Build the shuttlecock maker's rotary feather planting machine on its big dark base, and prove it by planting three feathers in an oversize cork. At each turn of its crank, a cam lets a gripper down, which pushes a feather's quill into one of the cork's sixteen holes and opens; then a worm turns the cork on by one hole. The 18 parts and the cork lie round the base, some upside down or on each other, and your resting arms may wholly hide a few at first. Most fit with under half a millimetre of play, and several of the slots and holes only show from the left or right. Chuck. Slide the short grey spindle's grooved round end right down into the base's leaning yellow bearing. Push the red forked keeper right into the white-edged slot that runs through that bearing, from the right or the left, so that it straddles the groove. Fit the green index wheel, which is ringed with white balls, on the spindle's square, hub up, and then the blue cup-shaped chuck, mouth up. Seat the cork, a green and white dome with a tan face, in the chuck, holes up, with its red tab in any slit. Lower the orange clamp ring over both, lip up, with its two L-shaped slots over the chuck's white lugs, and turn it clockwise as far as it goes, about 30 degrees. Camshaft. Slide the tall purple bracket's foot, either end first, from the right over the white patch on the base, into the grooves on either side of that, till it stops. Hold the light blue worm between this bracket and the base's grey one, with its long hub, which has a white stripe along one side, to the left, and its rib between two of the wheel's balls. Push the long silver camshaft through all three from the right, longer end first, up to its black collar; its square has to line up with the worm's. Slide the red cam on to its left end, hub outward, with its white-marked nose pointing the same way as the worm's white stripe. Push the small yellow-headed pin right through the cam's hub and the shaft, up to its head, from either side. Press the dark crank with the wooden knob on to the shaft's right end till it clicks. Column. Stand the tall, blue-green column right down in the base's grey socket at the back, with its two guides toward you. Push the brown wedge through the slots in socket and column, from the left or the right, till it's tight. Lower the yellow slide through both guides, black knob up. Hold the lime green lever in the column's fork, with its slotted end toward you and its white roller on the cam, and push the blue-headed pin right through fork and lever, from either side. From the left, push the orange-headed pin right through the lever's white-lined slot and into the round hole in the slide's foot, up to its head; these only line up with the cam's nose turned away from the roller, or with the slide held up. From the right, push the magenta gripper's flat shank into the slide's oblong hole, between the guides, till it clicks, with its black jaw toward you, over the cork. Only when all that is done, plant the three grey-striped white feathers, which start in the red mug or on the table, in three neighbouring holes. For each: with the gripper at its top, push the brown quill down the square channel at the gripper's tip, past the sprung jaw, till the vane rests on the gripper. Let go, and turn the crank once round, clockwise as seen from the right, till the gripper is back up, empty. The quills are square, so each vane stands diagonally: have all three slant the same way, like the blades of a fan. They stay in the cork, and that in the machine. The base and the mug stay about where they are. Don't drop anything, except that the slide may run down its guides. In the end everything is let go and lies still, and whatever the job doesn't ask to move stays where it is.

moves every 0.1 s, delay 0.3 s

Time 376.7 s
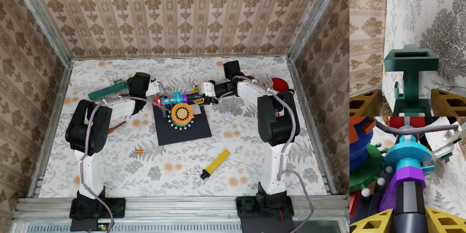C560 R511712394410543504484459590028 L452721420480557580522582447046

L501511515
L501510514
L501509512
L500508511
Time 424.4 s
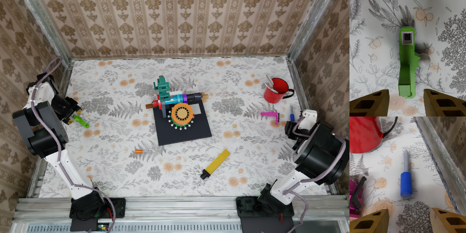C560 R622732376515557581598501481039 L386728381509599512559485580032

L500503508504501502500
L501506506
L501503506
L501504506
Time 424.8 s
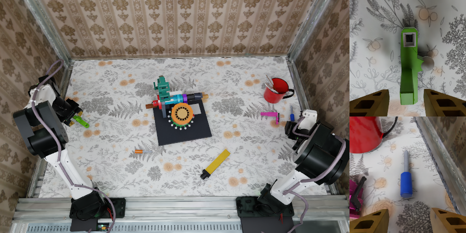C560 R622732376515557581598501481039 L386730382508599513559484579032

L501506505
L502508504
L502509503
L502511503
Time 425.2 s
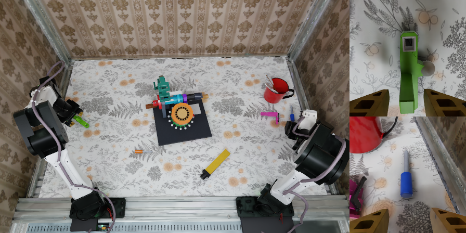C560 R622732376515557581598501481039 L386732382508599515559484579032

L502509503
L502506503
L502503504
L502502503
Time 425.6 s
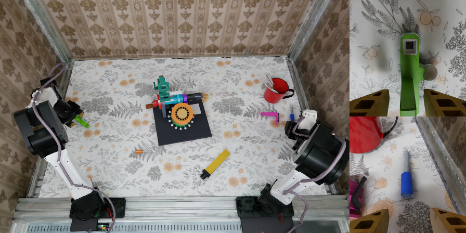C560 R622732376515557581598501481039 L386734382507599515559483579032

L502502503
L502502503
L502502502
L502501502
L502500502
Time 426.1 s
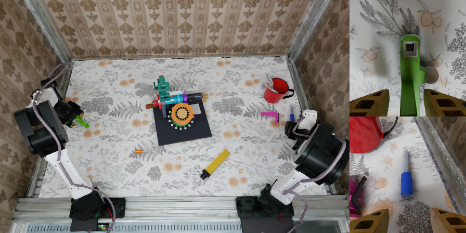C560 R622732376515557581598501481039 L385735382507599516559483579032

L501500502
hold
hold
hold
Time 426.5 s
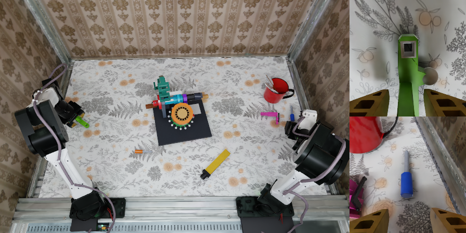C560 R622732376515557581598501481039 L386735383507599515560483579032

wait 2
L500499501499499500469
L499499501500499500469
L500499501500500500488
L499498501500500500490
L499498501500500500490
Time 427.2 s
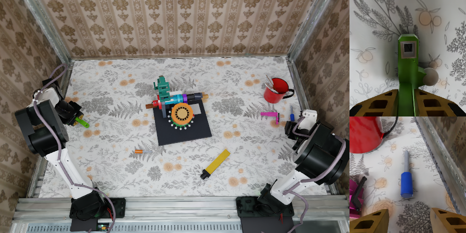C560 R622732376515557581598501481039 L386736383507599515559484579012

L499498501500500500490
L499498502
hold
hold
hold
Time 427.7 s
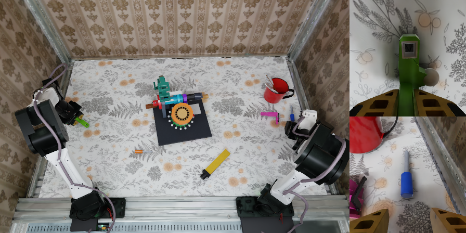C560 R622732376515557581598501481039 L386736383507599515559484579012

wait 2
R501503507501501499495
R502506513502502499495
R503507516502502499495
R507501517503503497500
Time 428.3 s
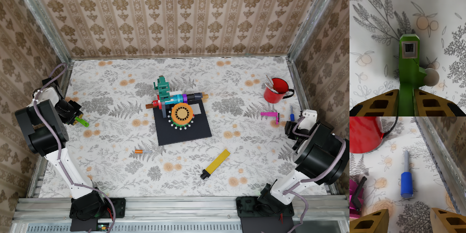C560 R622732376515557581598501481038 L386735384507599516559483579012

R512493517504504495500
R513491516505504495500
R514492514504504495500
R513495513504504496500
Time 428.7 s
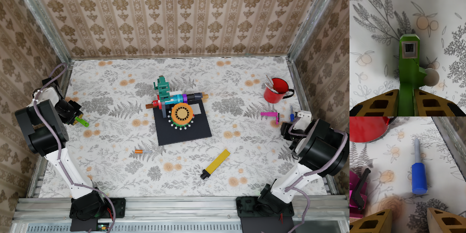C560 R619738378511560579599504483033 L386735384507599516559483579012

R513493511504504496500
R512494512503504496500
R511496511502504496500
R510496510502504496500
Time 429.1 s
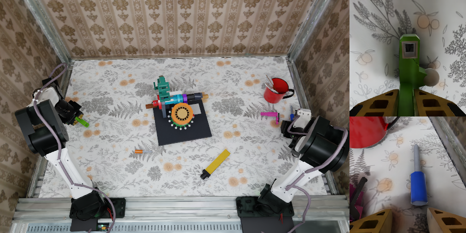C560 R620738381511559580599504483033 L386735383507599515559484579012

R510498509502504497500
R509500508501504498500
R509500507501504498500
R508500504500504498500
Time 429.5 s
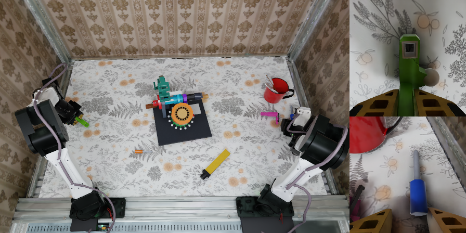C560 R620738383512558581599503484033 L386735383507599515559484579012

R508500502500504498500
R507500502500504498500
R507500501500504498500
R507500501500504498500
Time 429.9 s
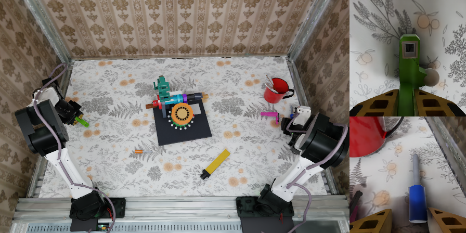C560 R621738384512557581599502484033 L386735383507599515559484579012

R507500501500503499500
R505500501
R504500500
R502500500
hold
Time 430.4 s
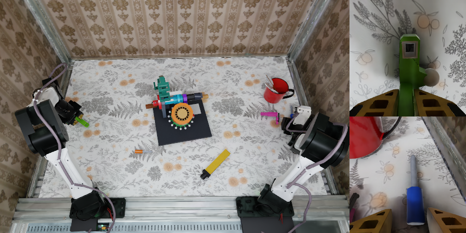C560 R622738385514556581598501482033 L386735383507599515559484579012

hold
hold
hold
R500500500500500500467
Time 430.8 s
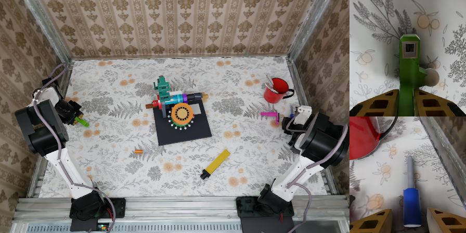C560 R623738385515556581598501481033 L386735383507599515559484579012

R500500499500500500467
R500500499500500500485
R500500499500500500485
R499500500500500500485
hold
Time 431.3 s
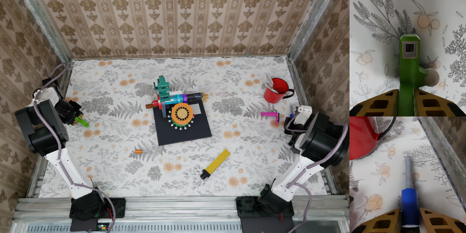C560 R623738385516556581598501480015 L386735383507599515559484579012

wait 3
R497496496497499502490 L502489498500501499490
R494492492494499503490 L503479496499502498490
R484479486493496504490 L509470502505507498490
R474467482492493503490 L515464508510513498490
R465464481494487501490 L517468508512514498490
R456471481494483499490 L518473510512514498490
R452485480493480500490 L517481508511512497490
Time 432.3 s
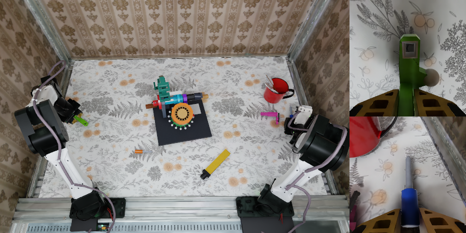C560 R621736383514560578598503480015 L386732384507599515560484578012

R447491480492476500490 L517486508511512497490
R444491481493473500490 L518487509512513497490
R456494485495478500490 L516489507510510497490
R456492488497477500490 L519487512514514498490
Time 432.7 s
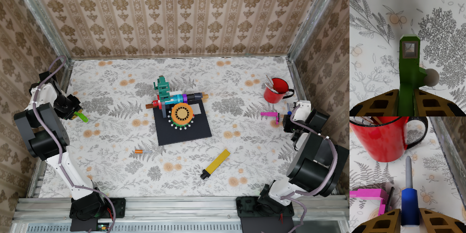C560 R613724379507562578600499491015 L389725386509597522568478570012

R456490489497475500490 L522485515517517498490
R451483492498471500490 L527484517520521498490
R450476495500469499490 L529482519523523499490
R453471498501469500490 L529482521524524499490
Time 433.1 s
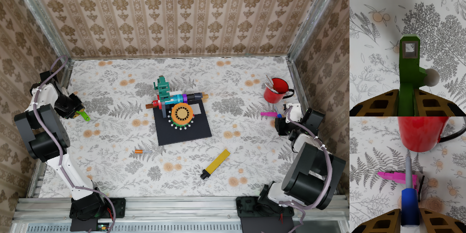C560 R601723375494568574600499509015 L392724387513596526574473562012

R453471497501469500490 L528482521525524500490
R453469496501468501490 L527481522525524500490
R453467495502468502490 L528481521526525501490
R453465495503468503490 L528479521526525501490
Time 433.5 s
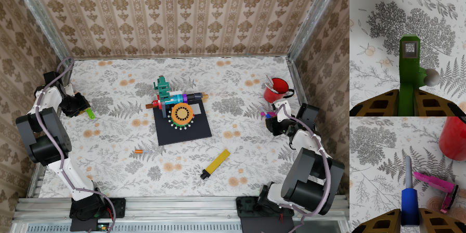C560 R589720375477570567594498534015 L399722390519591536584466543012

R453465495502469504490 L529479520527525501490
R453466495502469505490 L529478519527524501490
R454466495502469506490 L529478518528524502490
R455466495502469507490 L529476517528524502490
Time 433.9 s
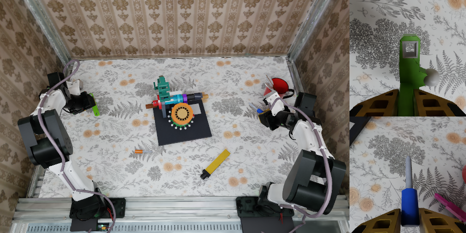C560 R578710376462570560582495557015 L405720394526585546591462519012

R454464495502469507490 L529475516529524502490
R464473492501476507490 L522477514524519501490
R464472492502477508490 L522476512524518502490
R463471492502477508490 L523476511525519502490
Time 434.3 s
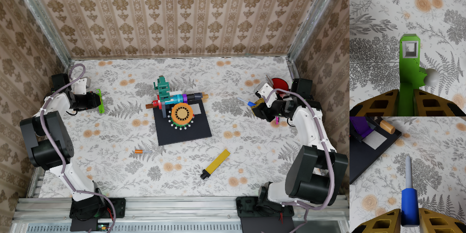C560 R568701379447568550564494576015 L412718397534577554593463495012

R467473494502480508490 L522478508521517501490
R465470497503478509490 L524477508522518502490
R464469497503477509490 L524476508524519502490
R467474496502480509490 L522478506522516502490
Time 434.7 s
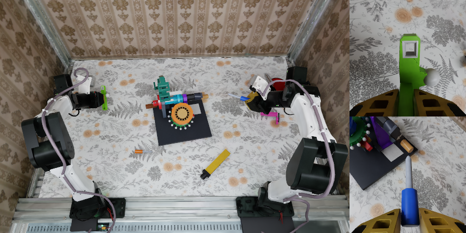C560 R560693380437566541548492587015 L416716400540570559592467477012

R464473497503479510490 L523477505523517502490
R462473498502478510490 L524475505525518502490
R466475499502481510490 L522475504523516501490
R463478502503481510490 L523475503523517502490
